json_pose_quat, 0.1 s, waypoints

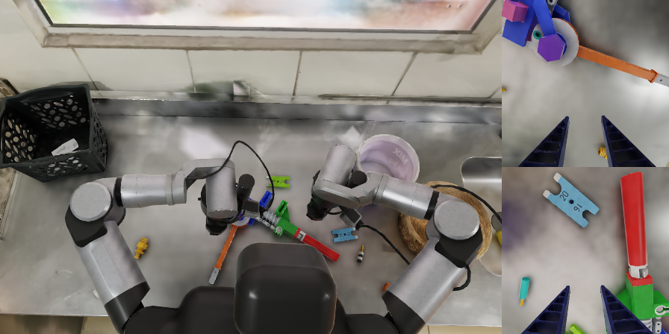R 349 -180 83, -5 -12 -99, -76 65 -4, 37. L 303 126 118, 0 7 -100, -100 -1 0, 39. Camera 7 32 1181, 40 0 -92, 3 -100 1
{"right": {"position": [0.349, -0.180, 0.083], "rotation": [0.046, 0.418, -0.906, 0.046], "gripper": 0.037}, "left": {"position": [0.303, 0.126, 0.118], "rotation": [0.026, -0.709, 0.704, 0.025], "gripper": 0.039}}

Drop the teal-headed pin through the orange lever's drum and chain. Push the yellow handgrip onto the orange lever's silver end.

{"right": {"position": [0.416, -0.194, 0.080], "rotation": [0.085, 0.343, -0.932, 0.079], "gripper": 0.036}, "left": {"position": [0.259, 0.212, 0.116], "rotation": [0.065, -0.783, 0.613, 0.084], "gripper": 0.040}}
